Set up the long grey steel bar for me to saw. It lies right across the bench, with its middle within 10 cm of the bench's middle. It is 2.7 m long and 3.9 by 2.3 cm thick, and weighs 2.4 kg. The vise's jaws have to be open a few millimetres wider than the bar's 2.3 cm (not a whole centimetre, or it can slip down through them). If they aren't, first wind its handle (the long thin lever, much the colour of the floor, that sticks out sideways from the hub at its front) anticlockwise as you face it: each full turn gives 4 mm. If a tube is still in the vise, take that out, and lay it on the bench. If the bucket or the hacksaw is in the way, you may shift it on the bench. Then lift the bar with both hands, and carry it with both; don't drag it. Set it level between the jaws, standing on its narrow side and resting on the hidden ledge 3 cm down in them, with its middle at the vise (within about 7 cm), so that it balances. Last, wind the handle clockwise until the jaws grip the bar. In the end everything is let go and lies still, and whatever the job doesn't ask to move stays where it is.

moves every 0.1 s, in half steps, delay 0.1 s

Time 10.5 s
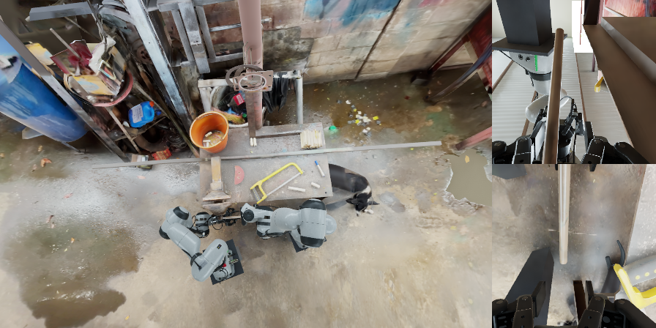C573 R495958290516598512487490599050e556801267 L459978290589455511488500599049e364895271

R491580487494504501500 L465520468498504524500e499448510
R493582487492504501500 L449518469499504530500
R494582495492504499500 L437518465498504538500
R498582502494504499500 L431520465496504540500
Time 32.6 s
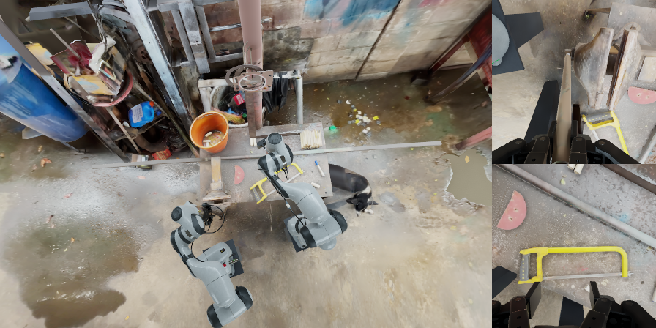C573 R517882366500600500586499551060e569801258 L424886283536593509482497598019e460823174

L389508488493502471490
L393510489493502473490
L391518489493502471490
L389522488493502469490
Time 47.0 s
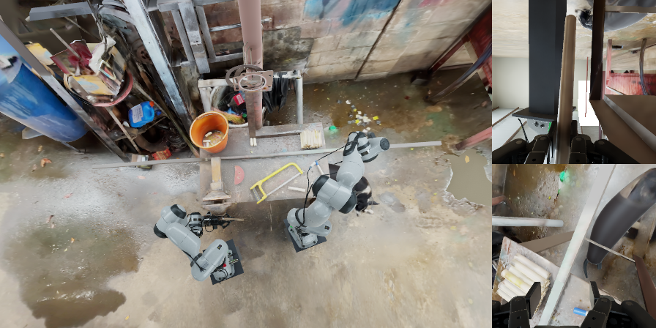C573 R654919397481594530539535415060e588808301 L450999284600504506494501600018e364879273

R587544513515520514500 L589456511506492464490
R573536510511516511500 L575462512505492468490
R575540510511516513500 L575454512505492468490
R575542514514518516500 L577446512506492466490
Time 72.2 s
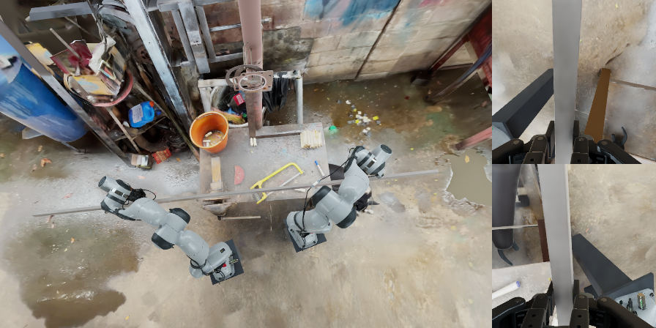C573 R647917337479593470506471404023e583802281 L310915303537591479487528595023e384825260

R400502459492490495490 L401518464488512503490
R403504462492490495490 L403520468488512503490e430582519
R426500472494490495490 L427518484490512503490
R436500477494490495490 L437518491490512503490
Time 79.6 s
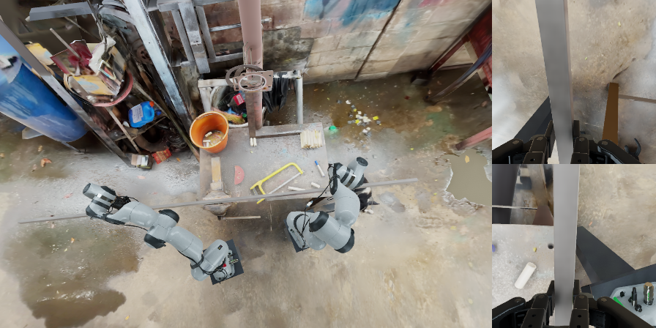C573 R621926328482595475515478404023e578802255 L284923294534591476496527596023e366843260

R498510524536512502490 L500518518547488509490
R498514516546514503490 L500520518553488510490
R499516508544514503490 L500524518549488509490
R500514500538514502490 L500528518541490508490
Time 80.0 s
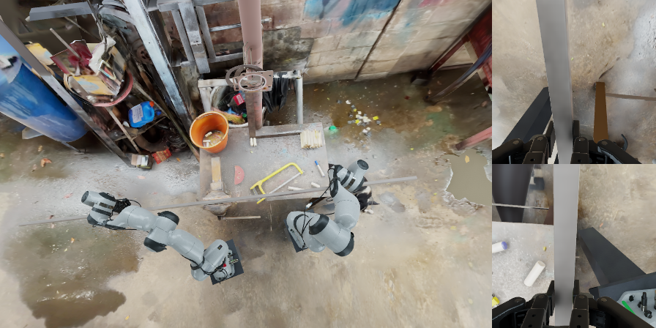C573 R621928330481597488516491402023e577803250 L284924292533594492494511599023e369835256

R500510498526514501490 L498524516528490505490
R498506496516514502490 L499516512518488504490
R498504500510514501490 L499506512512488503490
R498508500508514501490 L497504510510488505490
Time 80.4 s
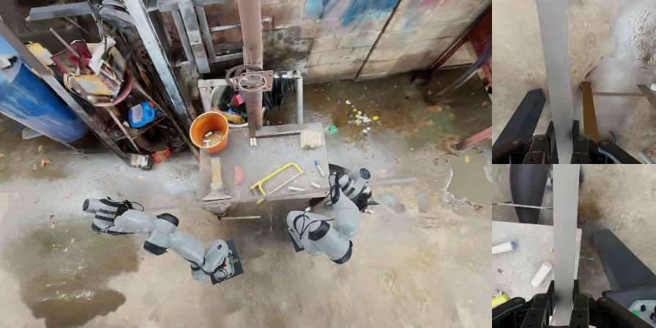C573 R622929329480598496516499401023e576805245 L284928292533594499495503600023e371832254

R498508502508514501490 L497504510510488505490
R498510502508514499490 L497506510510488505490
R498512502508514499490 L497510508510488503490
R498514502506512499490 L497512508508488503490
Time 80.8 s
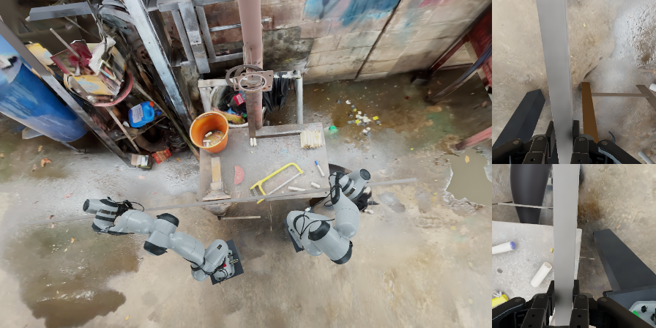C573 R622930329480598496515499401023e576805244 L284928292532595500495502600023e371831253

R498514502506512499490 L497516508508488503490
R498518502506512499490 L499520508508488503490
R498520502506512499490 L499524508508488503490
R498524502506512499490 L497526508508488503490
R498524500506512501490 L497528508508488503490
R498524500506512501490 L497528508508488503490
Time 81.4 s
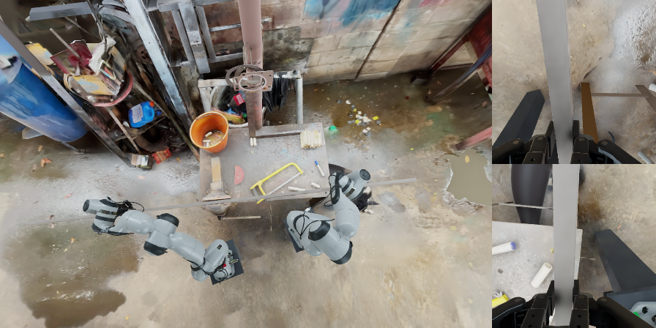C573 R622930329480598497515500401023e576805244 L284928292532595500495501600023e371831253

R498522500506512501490 L497528508508488503490
R498522502506512501490 L497528508508488503490
R498520502504512498490 L497530508506488503490
R498520502504512498490 L497530508506488503490
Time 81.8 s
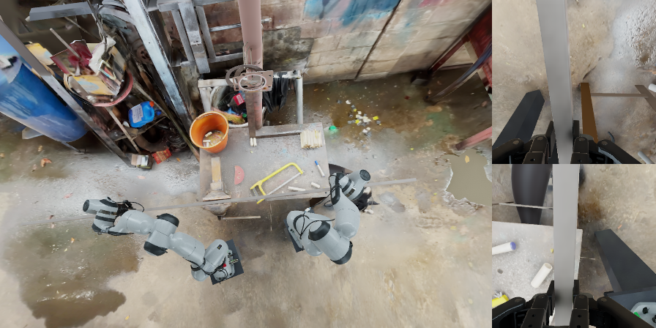C573 R622931329480598497515500401023e576805244 L284927292532595501495501600023e372830253

R498520502504512498490 L497530508506488501490
R498520502504512498490 L497530508506488501490
R498520502504512498490 L497530508504490500490
R498520500504512500490 L497530508502492500490
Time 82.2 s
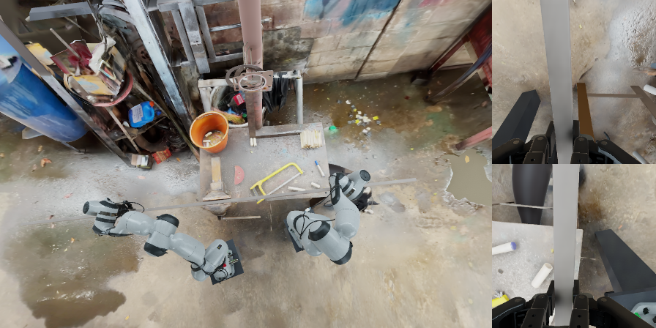C573 R622931329480598498515501401023e576805244 L284927292531595504493499600023e372829252

R498520500504512500490 L497530508500494500490
R498520500504512500490 L497530508500494500490
R498520500504512500490 L497530508500494500490
R500516504504512500490 L499520506500494500490
R501510506504512500490 L502512504500494500490
R501510506504512500540 L502512504500494500540
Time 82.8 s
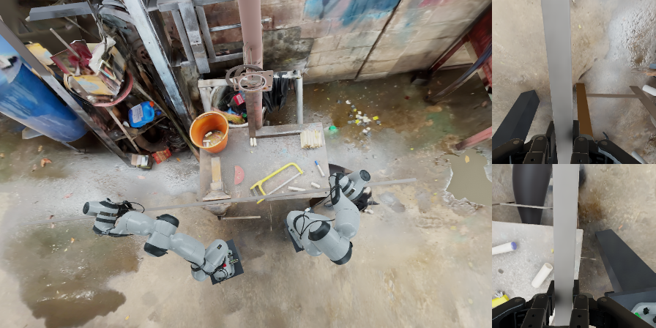C573 R622931329480598498515501401023e576805244 L284927292531595504492498600023e372829252

R501510506504512500540 L502512504500494500540
R501510506504512500540 L502512504500494500540
R499510506504512500538 L498510502500494502537
R498510504502512500526 L490506501500494504523
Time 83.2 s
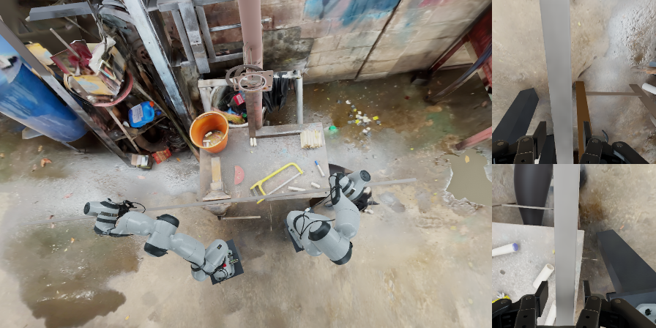C573 R622931329480598499514502401051e577805244 L286928293532594505492498600053e372829252

R498508502500508500513 L486502501500496504510
R498504500 L488500501
L492500501
L492500501
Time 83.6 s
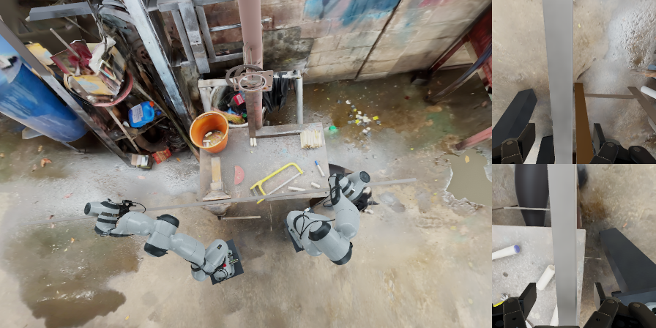C573 R621932330479598501510503401070e577805244 L285929293531595505490498599069e373829252

L494500499
L496500500
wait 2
R502480498 L496476502
R502460500 L498454502
R502430502 L504420496
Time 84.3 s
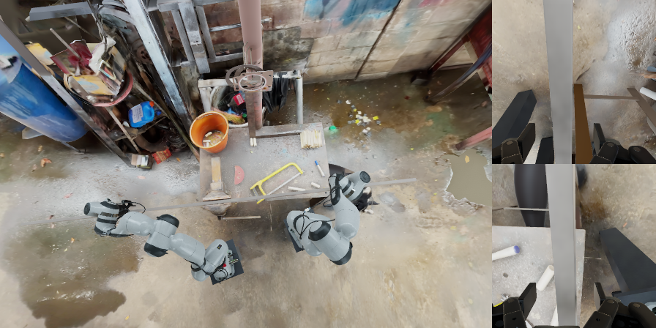C573 R622931330480598501510503400070e576805243 L284927293530595506490497599069e373828251

R500400504 L515396490
R498390516 L540414468
R497390526 L560446448496500498500
R497398532 L580478430494500495500
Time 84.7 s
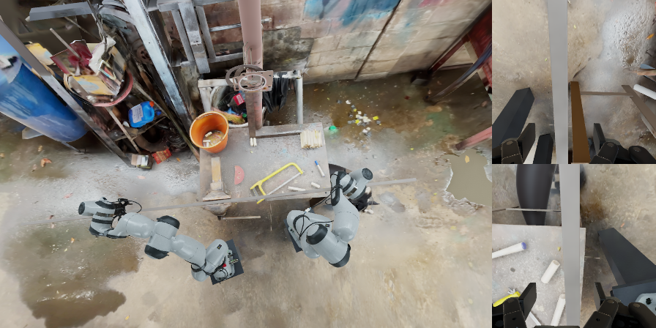C573 R622921331480598500510502400070e574806240 L285915293530595508489495599069e375825249

R496428522 L573500437494500495500
R497440532 L577510438494502497494
R495444544 L579514436494504499494
R496440556 L588516431496504500494
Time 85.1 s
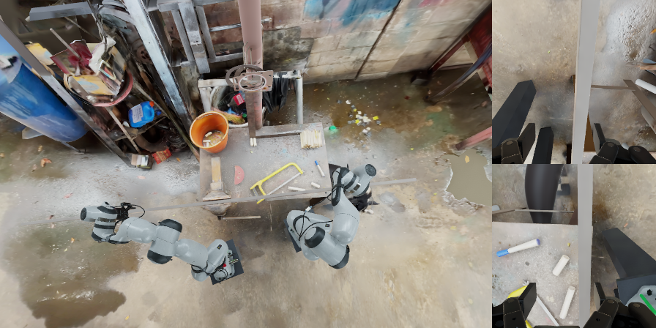C573 R622910337480598503509505401070e573807239 L295913285533594509486496599064e383817244

R497452546 L573510441496506502500
R502458542492498501500 L577510440498506502500
R506466541492498501500 L581512438498506502500
R507464545490498501500 L589516435498506502500
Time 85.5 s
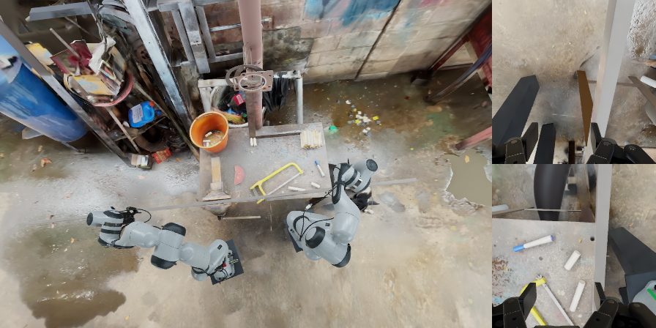C573 R622903343480598505509507401070e574806240 L305915279534594509485496599063e390811239

R506474537490498501500 L572514447498506502500
R505484527490498501500 L577520454498508500500
R505492515490498501500 L583526460498508498500
R503496508490500503500 L593534461498508498500
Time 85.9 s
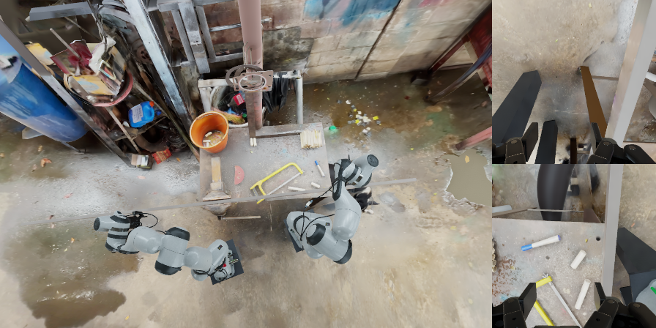C573 R622900347481598504509506401070e575805243 L314917274535593509485496599063e396807234

R503496506492500503500 L574528467498508500500
R503496506492500501500 L575532474500506498494
R503496506494498501500 L576538482500506496494
R503498506 L584546485498506496495
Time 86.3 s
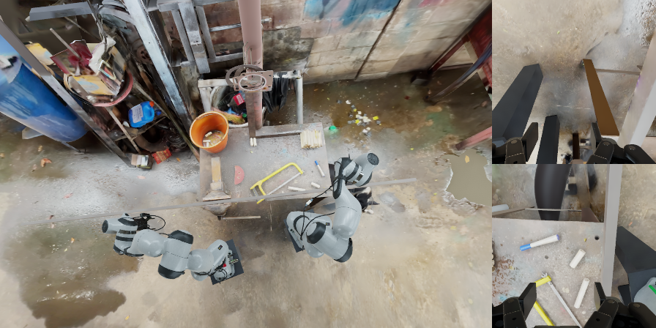C573 R622900347480598502509504401070e575805245 L324922271537592509485496599060e400805231

R504500502 L568536489500506496500
L571538495500506496500
L574540500500504496500
L584546503503504494500
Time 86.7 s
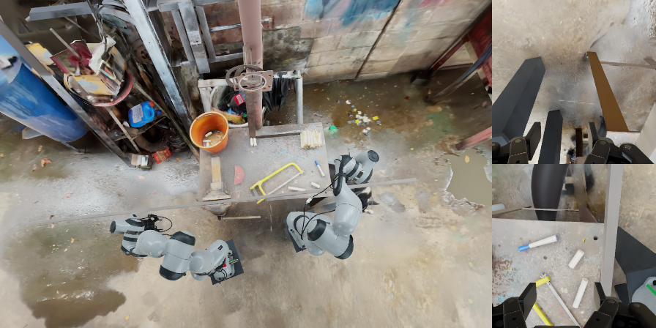C573 R623900348480598499510501400070e576804248 L335930270541591507487498599058e403804229

R496498498 L568534505
R496498498 L572534505504502496500
R496498500 L574536508504502496500
R496498498 L586542509505502494500
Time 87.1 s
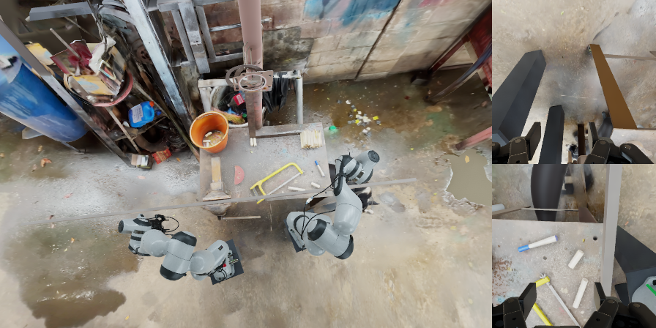C573 R623900348480598500509501400070e576804248 L343936271544590507487498599058e404804229

R496498498 L570532507504502496500
R496498498 L572534505505502494500
R496498498 L570534505505502494500
R496498498 L570534505505502494500
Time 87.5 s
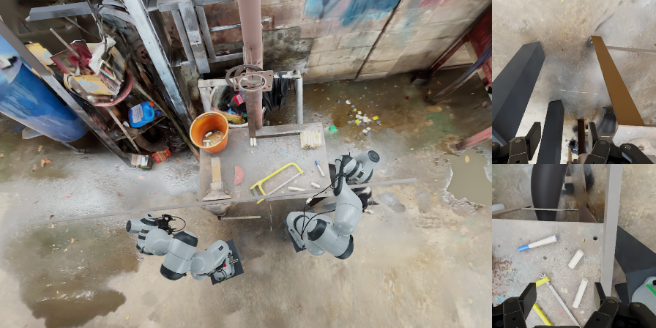C573 R623900348480598500510502400070e576804248 L353942271547588508486499599058e404803230

R496498498 L566532507504504496500
R496498498 L558528506504504498500
R496498498 L548522505504504498500
R496500498 L540518504506504499500
